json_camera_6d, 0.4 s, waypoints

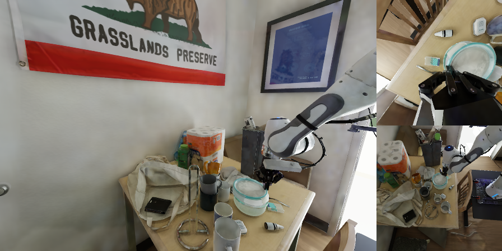R 386 305 696, -3 97 22, -99 -6 15, 8. Camera 563, 2 -98 -20
{"arm": {"position": [0.386, 0.305, 0.696], "rotation": [-0.158, 0.213, -0.964, -0.987, -0.063, 0.148], "gripper": 0.008}}

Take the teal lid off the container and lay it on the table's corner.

{"arm": {"position": [0.390, 0.293, 0.688], "rotation": [-0.160, 0.203, -0.966, -0.987, -0.053, 0.152], "gripper": 0.000}}
